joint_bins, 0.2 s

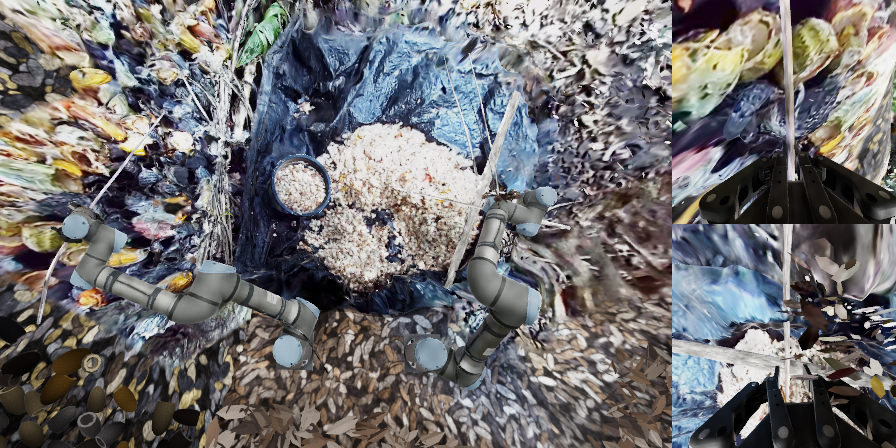R joints -115 -127 -77 -61 106 75, 639 -653 209, 19 21 -96, -97 19 -16, 40. L joints -21 -136 -31 -66 74 -85, 520 1070 513, 46 45 -77, 36 70 62, 12. Camera 13 5 1970, 30 5 -95, 2 -100 -5

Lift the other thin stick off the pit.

129 126 127 132 128 129 118 128 128 125 132 128 128 0
